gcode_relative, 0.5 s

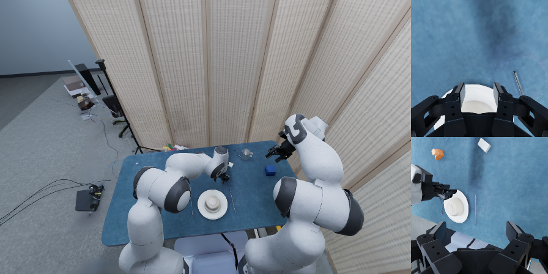R 478 -371 334, -5 56 -83, 8 -83 -56, 85. L 477 -64 106, 0 0 -100, -30 -96 0, 42. Camera -114 17 1136, 71 0 -71, -2 -100 -3

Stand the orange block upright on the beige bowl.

T1 G91 G1 X0.0 Y0.0 Z0.0 A0.0 B0.0 C0.0 S85.0
T2 G91 G1 X46.1 Y53.4 Z-0.5 A-0.1 B-0.2 C-12.1 S50.8
